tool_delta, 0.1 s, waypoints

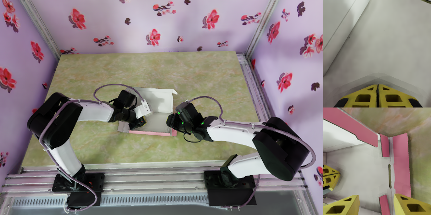R 49 785 429, -42 74 52, 84 54 -9, 34. L -90 833 462, 54 81 23, 37 1 -93, 0. Camera 848, -1 84 54, 100 1 0

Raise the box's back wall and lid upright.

R503502500488496501499 L489502502499495499501
